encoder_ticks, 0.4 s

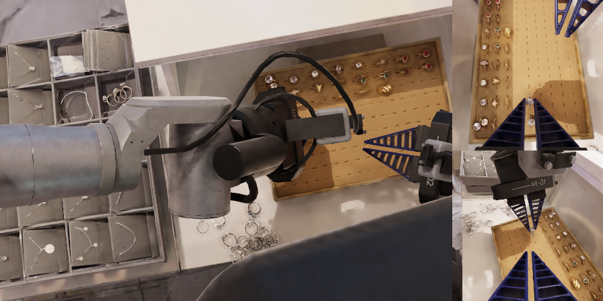R joints 14 -89 34 -122 -17 -16 -82, 263 -217 131, 50 71 -50, 87 -43 26, 8. L joints -85 28 -98 -97 48 29 78, 320 -147 84, 13 -61 -78, -96 12 -26, 14. Camera 144 24 875, 22 -7 -97, -28 -96 0
2211,1036,2440,665,1852,1863,1120,8,1076,2370,929,943,2593,2378,2935,14

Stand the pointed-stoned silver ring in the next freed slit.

2211,1036,2440,665,1852,1863,1120,7,1087,2336,941,942,2536,2461,2892,0
